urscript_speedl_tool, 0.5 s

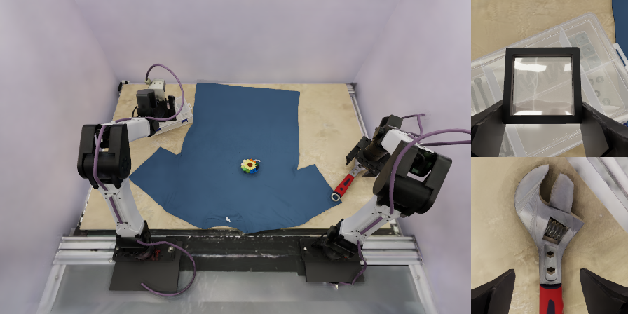R 473 819 402, 17 97 19, 73 0 -69, 66. L -293 785 646, 0 53 85, 100 0 0, 69. Camera 855, 0 88 48, 100 0 0

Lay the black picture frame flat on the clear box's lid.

speedl(in_tool([-0.005, 0.000, 0.015, 0.00, 0.00, 0.00]), a=5) # right
rq_move(67) # right
speedl(in_tool([-0.010, 0.000, 0.005, 0.00, 0.00, 0.00]), a=5) # left
rq_move(175) # left
